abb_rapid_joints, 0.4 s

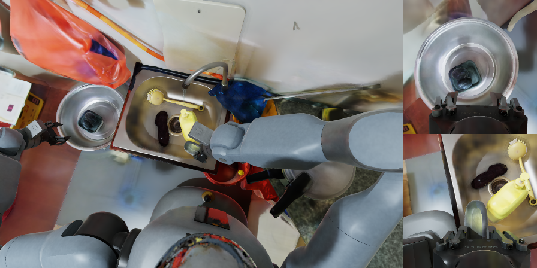R joints -116 -84 74 119 123 -22 9, 291 78 139, 2 29 -96, 97 -23 -6, 32. L joints -71 29 118 -77 -9 7 48, 267 657 -36, 37 -5 -93, -64 -74 -21, 61. Camera 150 30 1061, 21 5 -98, 23 -97 0
T_ROB_R: MoveAbsJ [-116.0,-84.0,74.4,119.4,123.3,-22.0,8.6], vmax, fine, tool0;
T_ROB_R: g_MoveTo 32.0;
T_ROB_L: MoveAbsJ [-71.1,28.7,118.3,-77.0,-9.4,7.2,48.3], vmax, fine, tool0;
T_ROB_L: g_MoveTo 60.7;

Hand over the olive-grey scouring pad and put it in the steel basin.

T_ROB_R: MoveAbsJ [-116.3,-84.6,74.9,119.9,122.7,-21.9,8.3], vmax, fine, tool0;
T_ROB_R: g_MoveTo 20.6;
T_ROB_L: MoveAbsJ [-70.5,27.8,117.5,-77.6,-9.8,7.2,49.0], vmax, fine, tool0;
T_ROB_L: g_MoveTo 61.8;
